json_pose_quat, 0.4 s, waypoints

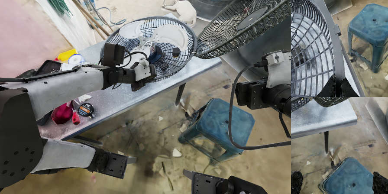R 310 -233 206, 74 15 -66, 29 -95 12, 78. L 353 77 110, 38 -72 -58, -92 -30 -24, 7. Camera 57 -2 557, 42 18 -89, 20 -97 -10
{"right": {"position": [0.310, -0.233, 0.206], "rotation": [0.008, -0.897, -0.160, -0.413], "gripper": 0.078}, "left": {"position": [0.353, 0.077, 0.110], "rotation": [0.174, 0.685, -0.567, 0.423], "gripper": 0.007}}

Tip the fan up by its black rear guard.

{"right": {"position": [0.337, -0.200, 0.209], "rotation": [-0.016, -0.841, -0.180, -0.509], "gripper": 0.069}, "left": {"position": [0.365, 0.062, 0.183], "rotation": [0.186, 0.723, -0.510, 0.427], "gripper": 0.000}}
